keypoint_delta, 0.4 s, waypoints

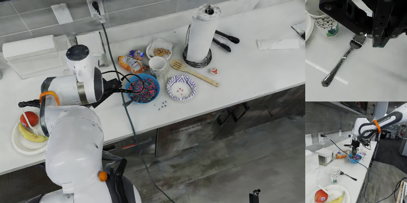R -244 865 464, -6 99 10, 72 -2 69, 7. Camera 1037, 0 89 45, 100 0 0

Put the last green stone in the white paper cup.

R330516525521501481509503473
